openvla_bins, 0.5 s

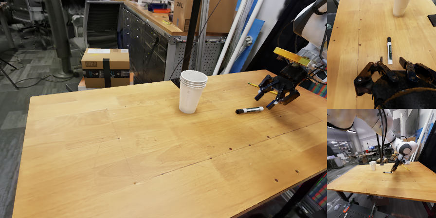R 375 -24 718, -66 72 24, -31 -54 78, 55. Camera 383, 10 -82 -56

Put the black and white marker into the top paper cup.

125 137 133 127 129 129 169
